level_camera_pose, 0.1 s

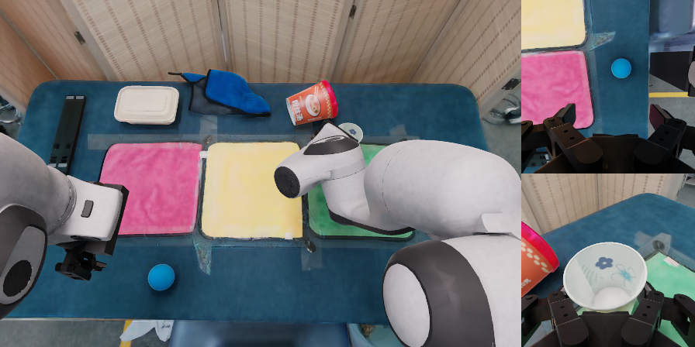R 224 801 454, 56 56 61, 74 0 -68, 66. L -275 563 130, -1 100 1, -9 1 -100, 85. Camera 869, -1 91 41, 100 2 0
R556700363556556561574500432066 L431641283499600501491501400085

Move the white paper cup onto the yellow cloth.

R556695359557558559572500430066
